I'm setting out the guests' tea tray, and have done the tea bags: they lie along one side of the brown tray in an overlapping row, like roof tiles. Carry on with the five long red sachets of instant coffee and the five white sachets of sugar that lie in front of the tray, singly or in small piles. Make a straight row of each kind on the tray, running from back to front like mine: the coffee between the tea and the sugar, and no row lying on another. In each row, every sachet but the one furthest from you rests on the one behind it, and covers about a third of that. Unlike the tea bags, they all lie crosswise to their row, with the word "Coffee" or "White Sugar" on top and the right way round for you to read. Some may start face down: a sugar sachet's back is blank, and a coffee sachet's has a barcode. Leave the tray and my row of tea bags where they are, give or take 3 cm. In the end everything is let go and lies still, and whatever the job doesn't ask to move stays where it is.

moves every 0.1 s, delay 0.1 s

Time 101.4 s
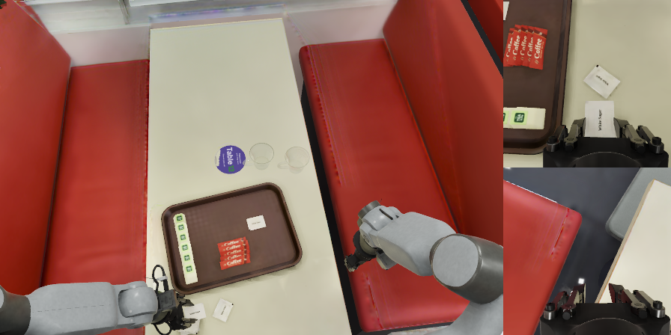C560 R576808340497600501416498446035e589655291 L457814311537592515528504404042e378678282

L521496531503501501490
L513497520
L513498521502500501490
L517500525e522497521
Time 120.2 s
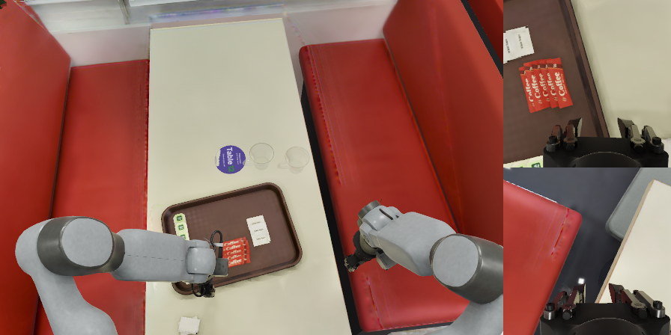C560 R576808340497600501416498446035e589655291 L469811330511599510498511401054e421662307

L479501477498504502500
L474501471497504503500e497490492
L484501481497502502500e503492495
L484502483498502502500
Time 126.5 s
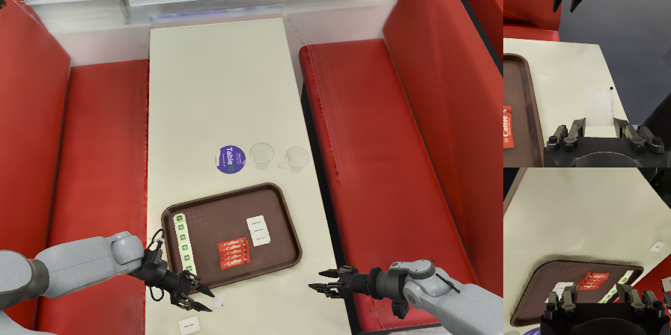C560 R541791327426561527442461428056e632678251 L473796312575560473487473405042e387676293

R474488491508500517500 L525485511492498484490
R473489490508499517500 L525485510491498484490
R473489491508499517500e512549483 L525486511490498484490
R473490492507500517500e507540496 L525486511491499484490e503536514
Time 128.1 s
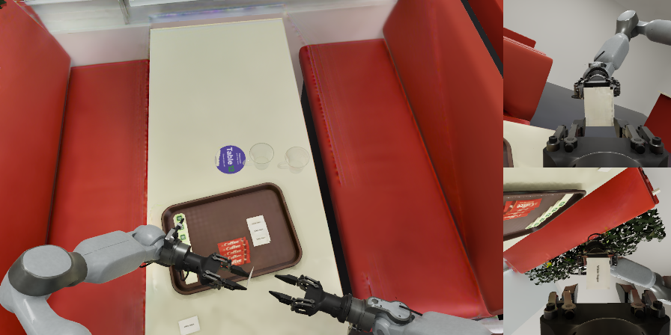C560 R511778322406497534470460413056e634708263 L497782321594504467471457414042e390707304

R497500502501501503500
R497501501501500503500 Le496505497
R496501501 Le495505496
R497502499e501510495
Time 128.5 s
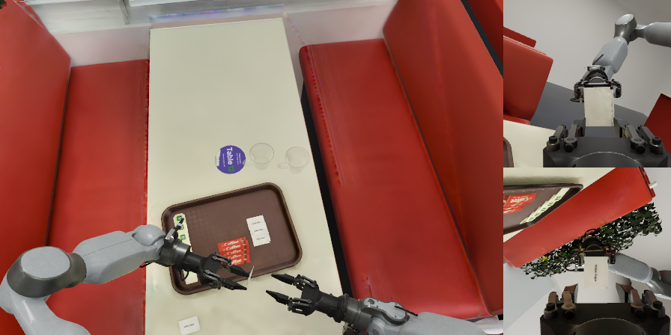C560 R510777322406492534472460413056e634713263 L497782322594504467471457414042e389708304

Re502509492
R502500502
hold
hold
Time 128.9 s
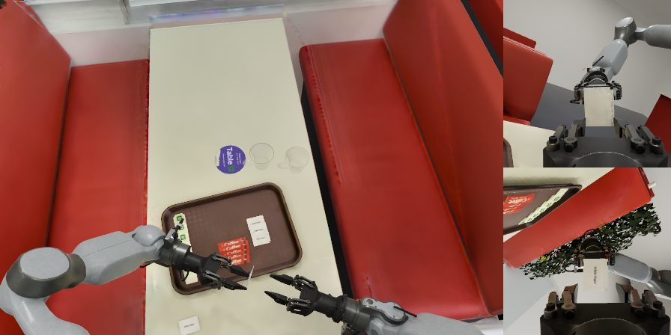C560 R509778322406492533472460413056e635715262 L497782322594503467471457414042e389708304

hold
hold
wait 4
R491500503500499498500
R484500506499498496500
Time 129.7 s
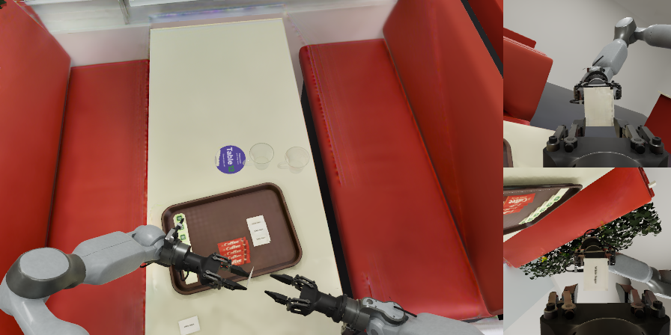C560 R509778323406493534472460413056e635715263 L497782321594503467471457414042e389709303

R480495506499497497500
R484494505500497497500e499505501
R487495503e500508498
R491495504
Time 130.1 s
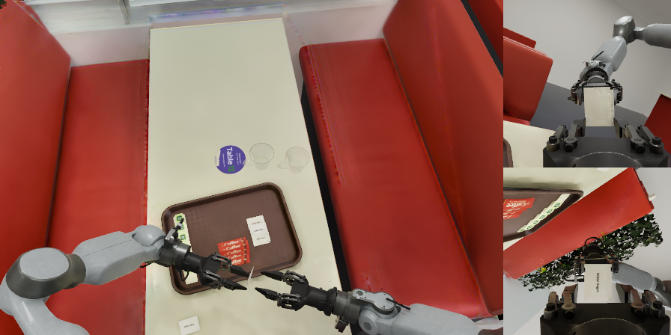C560 R503778325405499531472461412056e634715265 L497782321594503467471457414042e389709303

R492499501
R492499500
R493499500
R493498501e500509498
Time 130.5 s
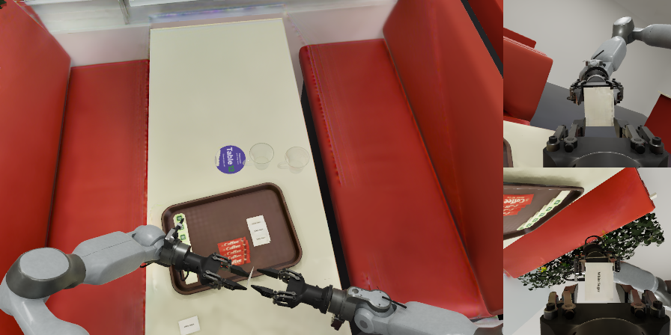C560 R500778326405499531472461412056e633716266 L497782321594503467471457414042e389709303

R493498501e500511497
R495498501
R496499500
R497499499500500501478
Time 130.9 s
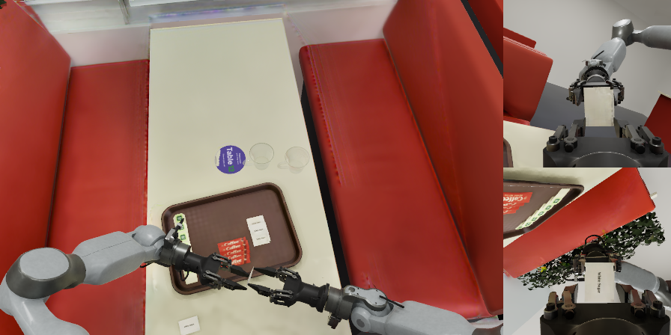C560 R498777327405499531472461412056e633719266 L497782321594503467471457414042e389709303

R498499498500500501478
R498500499500499500485
R499500500500499500492
R499500500500500500492
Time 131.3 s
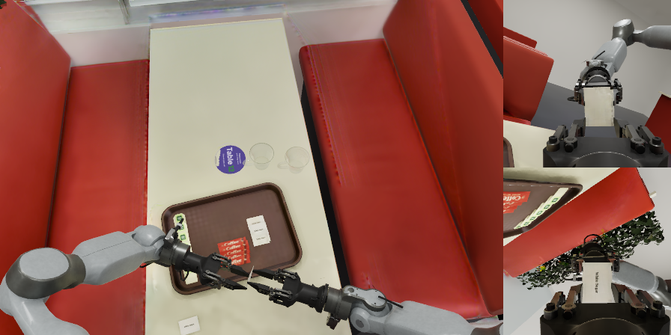C560 R498777327405498531472461412042e633719266 L497782322594504467472457414042e389709303

R499500500500500500492
hold
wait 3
L500500499500500500514
L500500499500500500512
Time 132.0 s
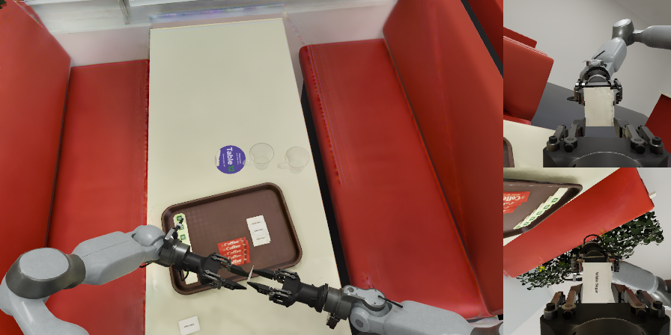C560 R497777327405498531473461412042e633719266 L497782322594504467472457414043e389709303

L500500499500500500510
L500501502
L500501502
hold
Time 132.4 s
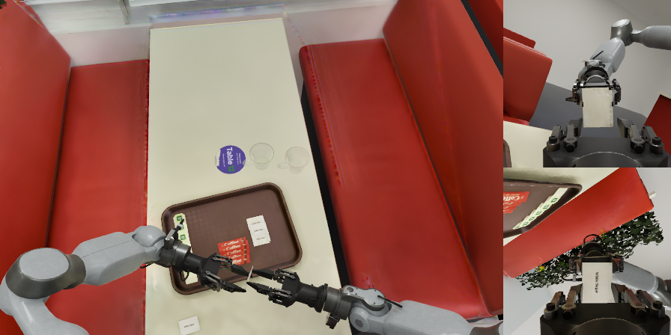C560 R497777327405498530473460412042e633719266 L497782321594503467471457414053e389709303

hold
R515501494500500500460 L485500506
R529502489 L472499511
R525503494 L477500512
R516506502492502497490 L477502509502499508500
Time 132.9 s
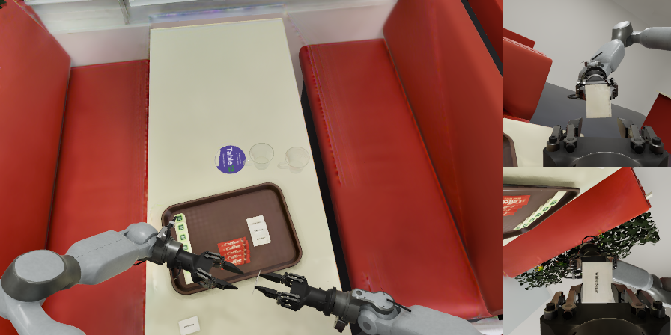C560 R503777324405498530473460412042e635718261 L490782323594504466471458414053e387708301

R511508504484501496490 L470503508505500514500
R507500503491501498490 L479499507504499509500e486487486
R504501507492502498490 L480502502504500510500e486489484
R503509510485503496490 L472507501505500514500
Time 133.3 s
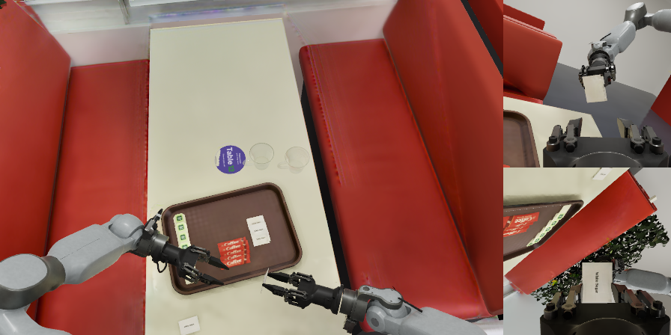C560 R508781326405508532469448420042e637715256 L480783326592520467478458412053e382702297

R502503508491502498490 L481501504504499509500
R501501508492502498490 L480503500504500509500
R501508510485503496490 L471509498505500515500
R500501508491502498490 L480504501503499509500
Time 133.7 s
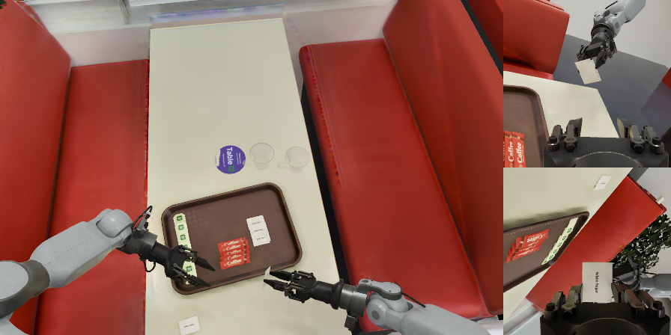C560 R509785329408519533463435433042e637714256 L470786326587539469485461409053e378696291

R499500509492502498490 L481504498503500509500
R499508510486504496490 L471510496505500515500
R498502508492502498490 L481504499504499509500
R497501507492502498490 L482504497504500509500
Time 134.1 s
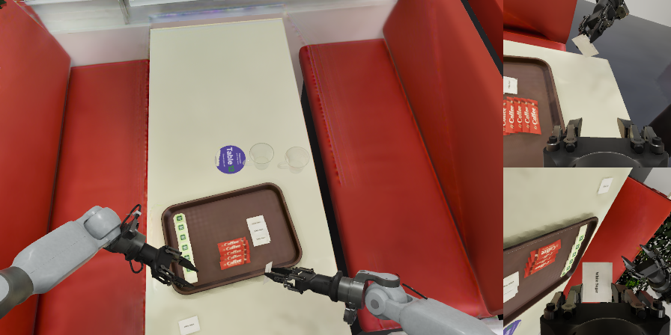C560 R510788332410529533457427447042e636713257 L460789327579555472492465407053e375690284

R499508511486505496490 L471511496505500515500
R498502508492503498490 L482505498503500509500e492497486
R497502508492503498490 L482506496503500509500e491500485
R499509511486506496490 L473511496506500514500
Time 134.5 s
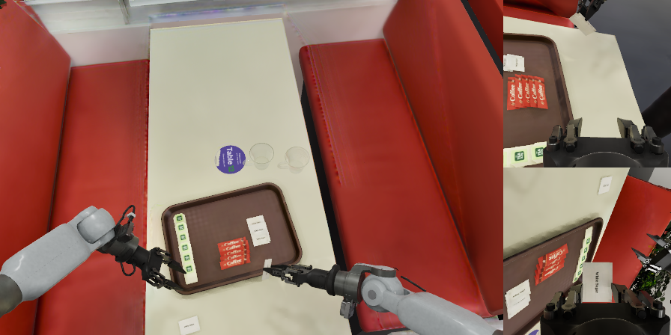C560 R510791335414538533451422461042e636712260 L450792326568569476497469405053e373687279

R498502509492504497490 L484505497504500508500
R498502508493504497490 L483505495503500508500
R499508510487507496490 L471511496505499515500
R496503507492504498490 L483506496504500509500
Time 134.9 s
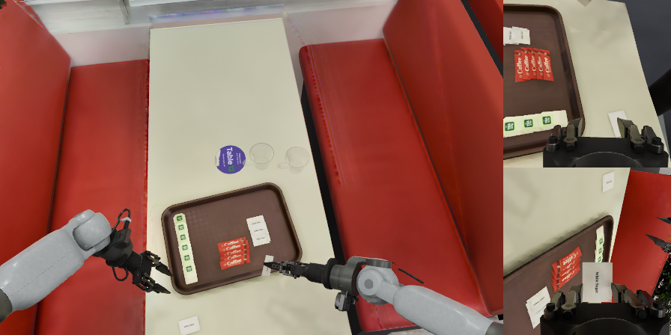C560 R511795339419549534443420480042e634711264 L439796325555581481502476403053e370685273

R496503509493504498490 L484506494503501509500
R499509511487508496490 L472513495505500514500
R497503508493505497490 L483507496503500509500e495501489
R496502509494505497490 L483507494503500509500e495502489
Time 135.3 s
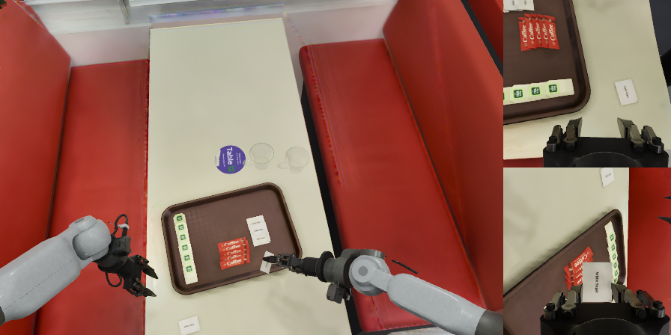C560 R511798342425557533439421497042e632710269 L430799324540591486505483402053e369682269

R498509510488509496490 L474511495506500514500
R497503508493505497490 L485508494503500509500
R497503509493505497490 L484508493503500509500
R499508512489510496490 L471512495506500515500
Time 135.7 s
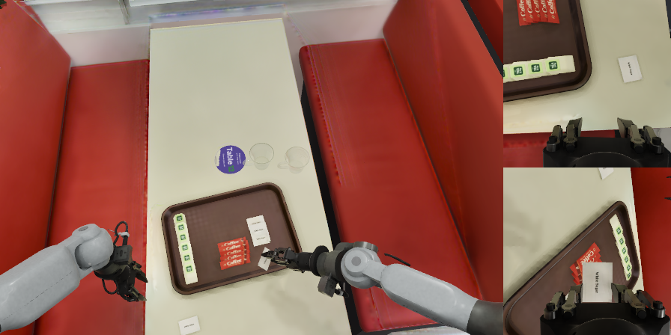C560 R510801345432565532435425514042e629709274 L421803323525597492508490401053e368682266

R496504509494506497490 L484508493503500509500
R495504507494505497490 L485508492503500509500
R499509511490510496490 L472512494506500514500e507486504
R497504509494506497490 L484509492502500509500e509485507
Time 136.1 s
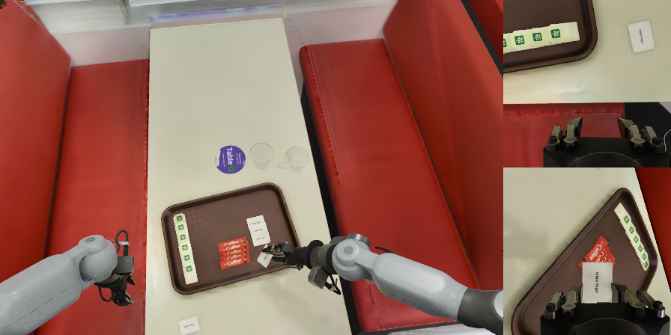C560 R511804348440573531434432532042e626708281 L411806322507600500509499400053e368680264

R496504508494507497490 L496502493
R498509512490512495490
R495510513490512495490
R494510513491512495490e481504523 Le506490505
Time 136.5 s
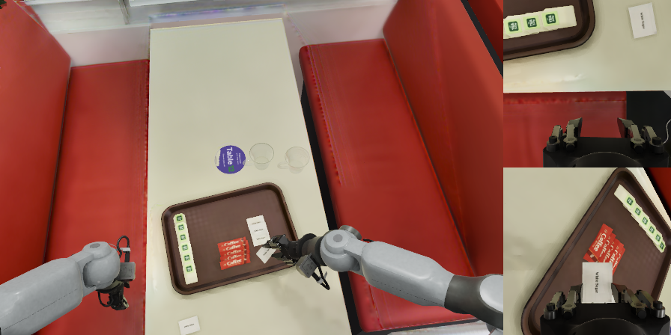C560 R511807352449581530437442551042e620707288 L408807320502600501509500400053e370677266

R495512511491513494490 Le508488506
R494512510491514494490
R494512510491514494490
R494513510492514495490
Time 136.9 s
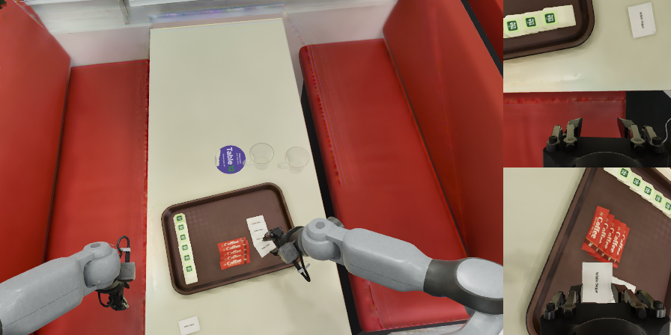C560 R510812357464589528445456571042e612708297 L408807320502600500509500400053e372674267

R494514510493514494490
R495515508492514494490 Le508489506
R493515506493514494490 Le509488507
R495516505495514494490
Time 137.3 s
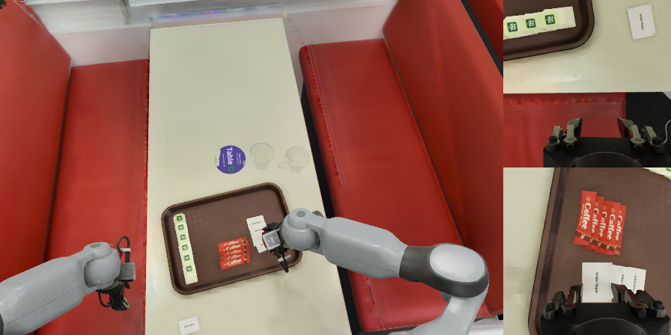C560 R510817361479595524460469586042e602710305 L408808320502600500510500400053e373673268

R494511501497508497490
R495509499498504499490e487496508
R498509500499503499490e489493507
R500509501500502498490 Le507492505
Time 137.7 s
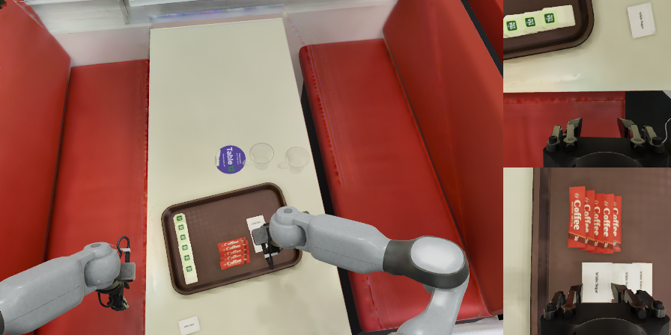C560 R508822361485596522470474592042e595711309 L408808319502600500510500400053e374672269

R500507500 Le507492505
R499507499499501499490
R500507499e491492505
R499507498499501499490e490490505
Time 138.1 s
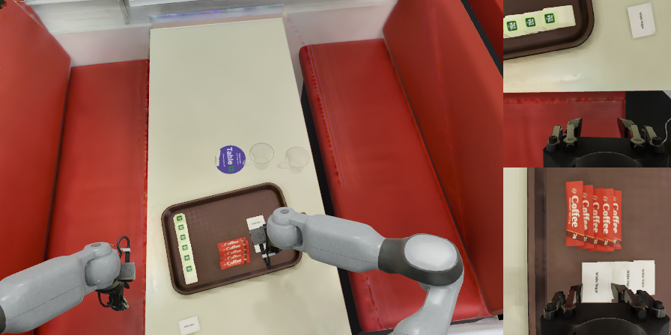C560 R508824361487597522472475593042e593710310 L408807320502600500509500400053e375670270

R501505501500501498490
R500504501
R500503500
R500503499e496495502 Le504495503
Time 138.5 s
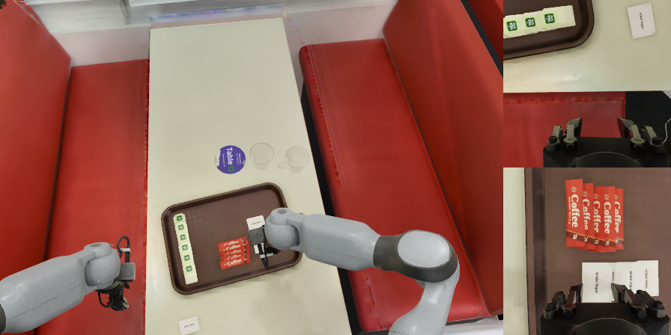C560 R508826362489597522472476593042e590708311 L408808319502600500510500400053e375670270

R500502499e496494502 Le504496503
hold
hold
hold
